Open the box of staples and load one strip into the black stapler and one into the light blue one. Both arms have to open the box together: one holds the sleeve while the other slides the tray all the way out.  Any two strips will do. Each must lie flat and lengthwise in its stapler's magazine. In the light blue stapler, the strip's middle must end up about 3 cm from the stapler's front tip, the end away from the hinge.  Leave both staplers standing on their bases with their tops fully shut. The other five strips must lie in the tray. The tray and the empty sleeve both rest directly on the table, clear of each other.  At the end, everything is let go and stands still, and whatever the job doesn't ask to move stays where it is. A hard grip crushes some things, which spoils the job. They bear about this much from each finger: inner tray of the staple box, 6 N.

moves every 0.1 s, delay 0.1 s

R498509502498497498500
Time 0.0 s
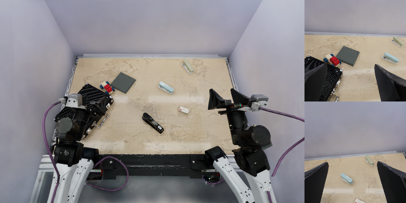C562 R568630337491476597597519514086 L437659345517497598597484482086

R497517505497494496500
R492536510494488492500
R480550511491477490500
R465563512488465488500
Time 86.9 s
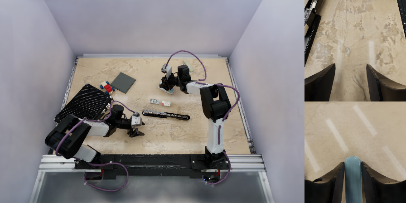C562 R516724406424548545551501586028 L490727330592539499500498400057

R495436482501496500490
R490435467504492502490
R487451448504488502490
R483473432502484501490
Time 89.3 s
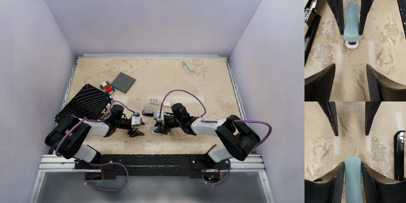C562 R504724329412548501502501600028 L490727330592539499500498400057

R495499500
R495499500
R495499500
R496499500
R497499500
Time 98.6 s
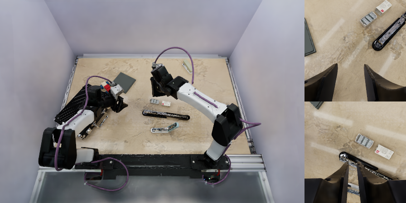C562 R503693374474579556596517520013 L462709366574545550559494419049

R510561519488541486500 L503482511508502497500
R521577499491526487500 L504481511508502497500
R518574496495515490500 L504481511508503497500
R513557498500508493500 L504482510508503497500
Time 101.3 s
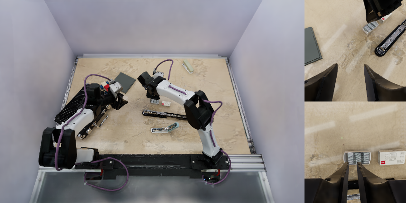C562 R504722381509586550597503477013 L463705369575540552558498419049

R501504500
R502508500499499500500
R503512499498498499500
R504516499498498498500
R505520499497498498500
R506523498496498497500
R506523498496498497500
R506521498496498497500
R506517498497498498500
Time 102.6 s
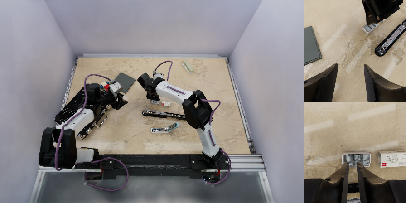C562 R505726381511587548597501477013 L463705369575540553558498419049

R502507500
R500505500
R500502500
hold
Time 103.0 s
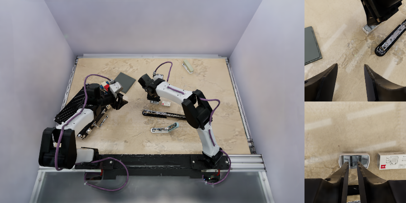C562 R505728381510587547598500479013 L463705369575540553558498419049

hold
R501502499
R502503498499500499500
R502505498498500498500
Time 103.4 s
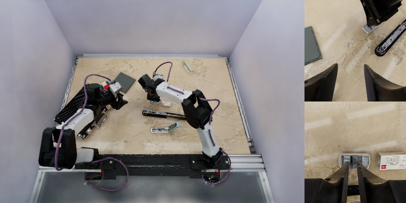C562 R505728380510588547598500479013 L463705369575540553558498419049

R502505498
R502504498
R501500499
R501498499
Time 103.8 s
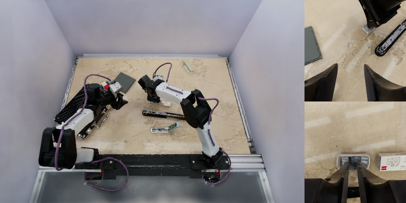C562 R505730380511588546598499479013 L463705369575540553558498419049

R501497499
R501498499
R501498499
R501498499
R501498499
R501498500
R500497500
R500497501
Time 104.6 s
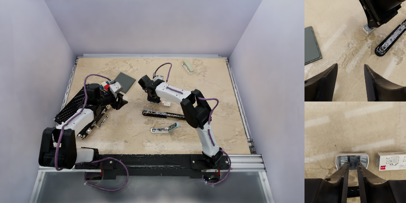C562 R506730379512588545598498479013 L463705369575540553558498419049

R499497501
R499497502
R499497502
R499499501
R499501501500501500500
R500503501
R500505500499501499500
R500506500
R500505500
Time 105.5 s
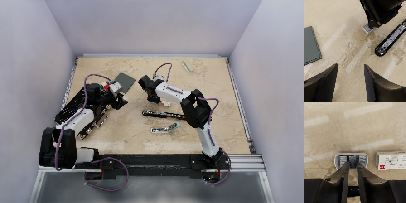C562 R506730379512589545598497479013 L463705369575540553558498419049

R500505501
R500504501
R499504501
R499504501
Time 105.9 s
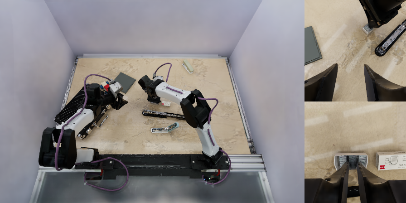C562 R506731379512589544598497479013 L463705369575540553558498419049

R500503501
R500502500
hold
hold
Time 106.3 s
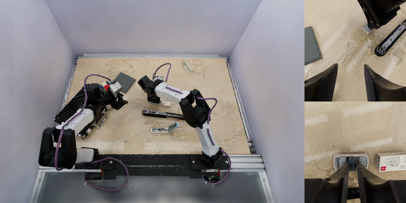C562 R506732379513589544598496479013 L463705369575540553558498419049

hold
R501499501501500500494
R501500501501500500494
hold
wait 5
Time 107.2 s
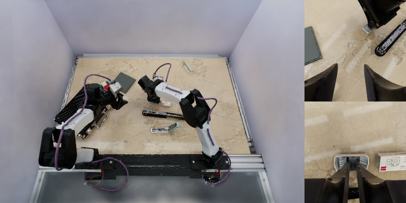C562 R506732379513589544598496479011 L463705369575540553558498419049

hold
hold
hold
hold
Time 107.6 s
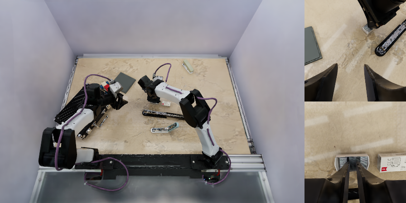C562 R506732380513589544598497479011 L463705369575540553558498419049

hold
hold
R501496500 L491500502500497500500
R500492500501500501500 L482500505500495500500
R499486501502500502500 L466500509500489500500
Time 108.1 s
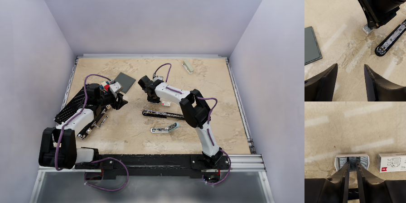C562 R506732380512589545598497479011 L462705369575540553559498419049

R498481502503500503500 L453500512500485500500
R497472503504500504500 L448500512500484500500
R496463504505500505500 L448500511500484500500
R494454501503494503500 L460500508500487499500
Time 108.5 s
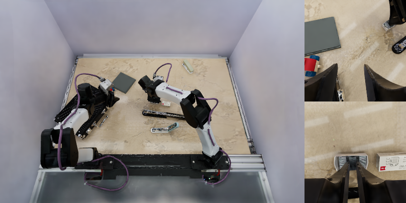C562 R506730380512588546598498479011 L447705374565540565571498430049

R494450497501488501500 L470500505500491499500
R491459490497475498500 L485500502500495499500
R487469485494463496500 L493500501
R483479478491454495500
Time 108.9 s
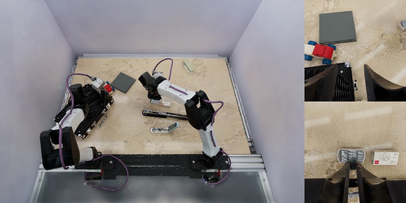C562 R506722380509588548599497488011 L438705376557540571578499438049

R480484475489449495500
R477486472489446495500
R476484471489445496500
R475483472489444497500
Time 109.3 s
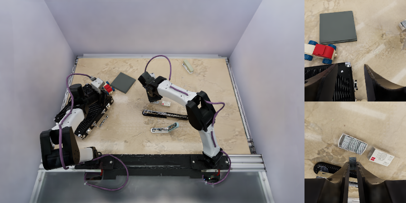C562 R505721374498592539595489530011 L438705376557540572578499438049

R475482473489444497500
R476484473489444497500
R477489470488444496500
R479495469487446494500
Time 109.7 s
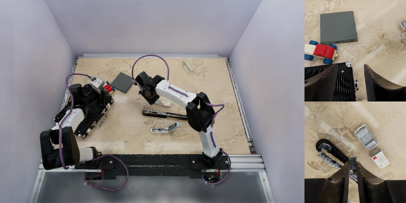C562 R500717368487595528569488572011 L438705376557540572579499438049

R481500469486449493500 L501501498
R485503472487457494500 L501501498
R488503474488464496500 L501501498
R491505479490475498500 L501501498
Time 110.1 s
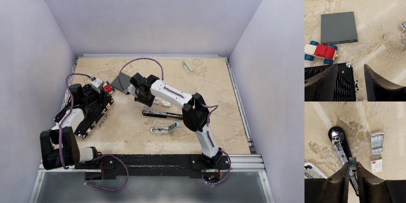C562 R497717363487598514532491594011 L437704376557539572579499439049

R491508485492483501500 L501501498
R490507488493489502500 L501501498
R490505489494493503500 L501501498
R491505489494494503500 L501502499
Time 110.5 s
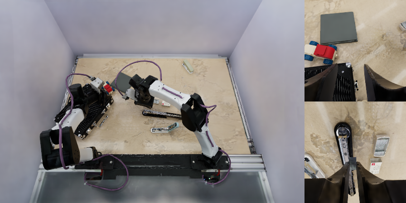C562 R497718361488599510518493598011 L438704376557539572579498438049

R491505489494495503500 L501502499
R491505489494496503500 L501502499
R490505489494496503500
R491504490495497502500 L500502499
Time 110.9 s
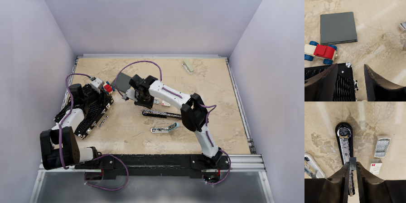C562 R497718360487599508517494598011 L438704376557539572579498438049

R493503492496497501500 L501501499
R495501496497498501500
R498497499
R499495502
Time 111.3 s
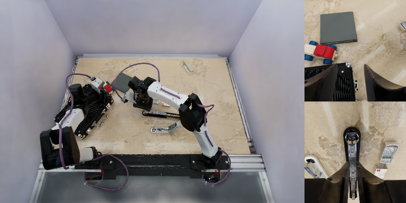C562 R495721358486599503514499599011 L438704376557539572579498438049

R500495503
R501496503
R502498502
R502499501
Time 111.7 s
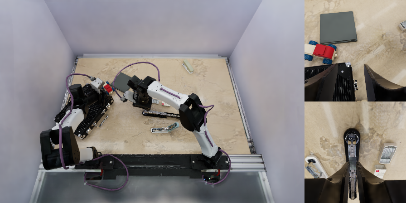C562 R494719358484599503513499599011 L438705376557539572579498438049

R502500502
R502500502
R501500502
hold
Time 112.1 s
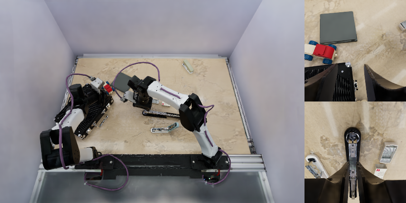C562 R494719358485599503513499599011 L438705376557539572579498438049

R501503501
R501506501500501499500
R501509500
R501512500499501498500
R501512500
R501512500
R500509501
R500506501
R500505501
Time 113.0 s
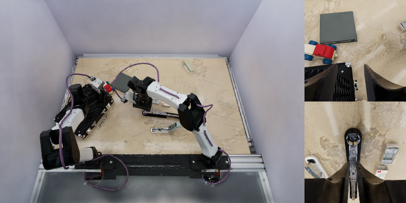C562 R494721358486599502513500599011 L438705376557539572579498438049

R500505501
R500505501
R500505501
R500503501
R501502500
R501502500
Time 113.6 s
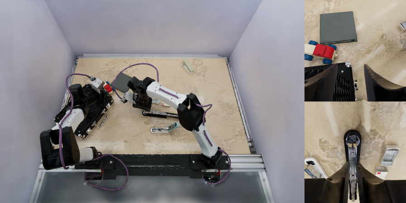C562 R494722358486599502513500599011 L438705376557539572579498438049

R502501499
R502501498
R502501498
hold
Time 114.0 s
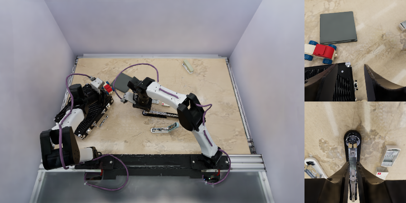C562 R494722358486599502513500599011 L438705376557539572579498438049

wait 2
R499499501
R498499501
R498499501
R498499501
R499499502
R499499502
R499499501
R498498501
R498497501
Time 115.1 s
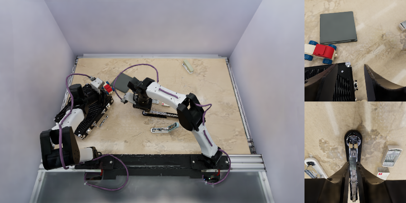C562 R494723357487599501514501599011 L438705376557539572579498438049

R498497502
R500497501
hold
hold
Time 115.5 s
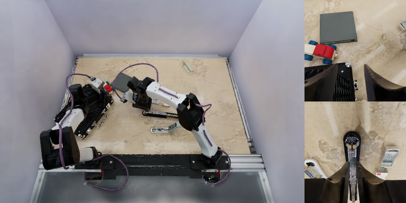C562 R494722358486599502514500599011 L438705376557539572579498438049

hold
R501502499
R501504499
R501506499499499499500
R502508498
R503509498
R503510498498499498500
R503508498
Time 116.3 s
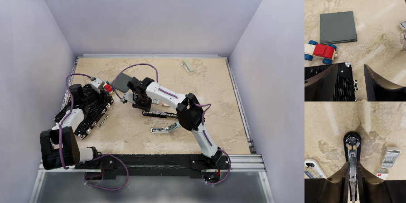C562 R494723358487599501514500599011 L438705376557539572579498438049

R503508498
R502506498
R502504498
R502503499
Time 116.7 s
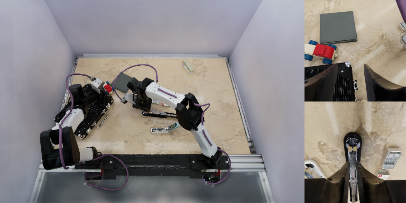C562 R494725358487599501514501599011 L438705376557539572579498438049

R502503499
R502503499
R502503499
R502503499
R502503498
R502502499
R502502499
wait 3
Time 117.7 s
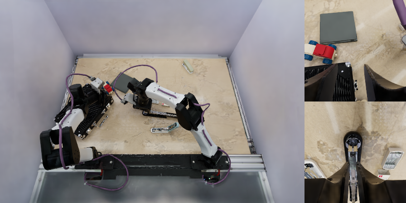C562 R495725358488599500513501599011 L438705376557539572579498438049

hold
hold
R499499500501500500509
R499499500501500500509
R499499500500500500507
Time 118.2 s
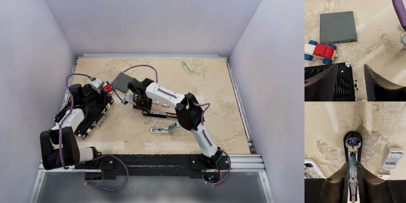C562 R495725358489599500513501599011 L438705376557539572579498438049

hold
R499499501
R499499501
R498499501
hold
R499499501
R499499501
R499498501
R498498501
R498498501
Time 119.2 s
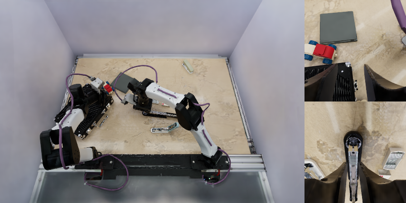C562 R495726358489599500513501599019 L438705376557539572579498438049

R499499501
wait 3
R500496500501500501500
R500492501502500502500
R499486501503500503500
R499480501504500504500
R499476503505504505500
R499471506506507507500
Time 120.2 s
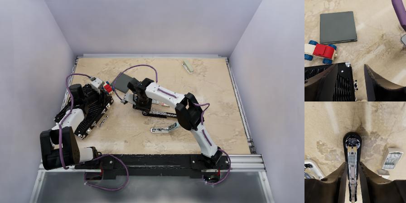C562 R494725358488599501513501599019 L438705376557539572579498438049

R500474511508518508500
R501480515509527510500
R505488521510540511500
R506493526511549512500
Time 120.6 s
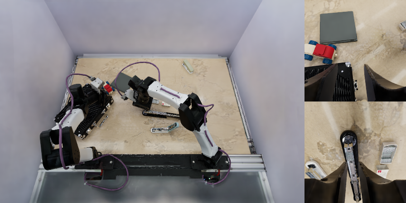C562 R495721360484598507527497596019 L438705376557539572579498438049

R505493530513556513500
R502491533514559514500
R501489534516560515500
R501488535516561515500
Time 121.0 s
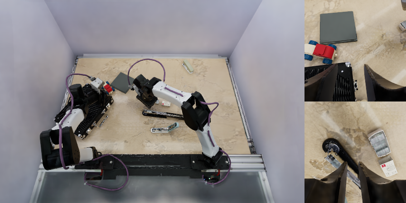C562 R498724365486597520564493577019 L438705376557539572579498438049

R504488535516562515500
R505488535517562515500
R506489532516557513500
R507492529514552512500
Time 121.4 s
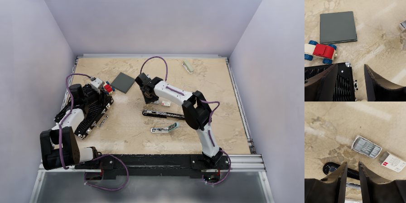C562 R499724375495592539597495525019 L438705376557539572579498438049

R506494523512541509500
R504495521510533508500
R502496517508522505500
R502496512506514503500
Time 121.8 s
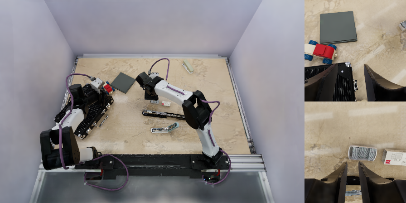C562 R500723380504589546599501489019 L438705376557539572579498438049

R502496509505509501500
R502496507504506500500
R502496507504505500500
R503497506504504500500
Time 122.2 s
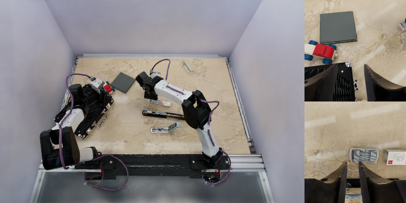C562 R500723381506588548598504482019 L438705376557539572579498438049

R503498505503503499500
R502498504
R500499502
hold
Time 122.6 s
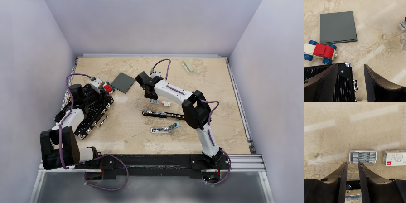C562 R501723382508587549598503479019 L438705376557539572579498438049

hold
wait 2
R499506500499499500500
R500513499498499499500
R501517498497499498500
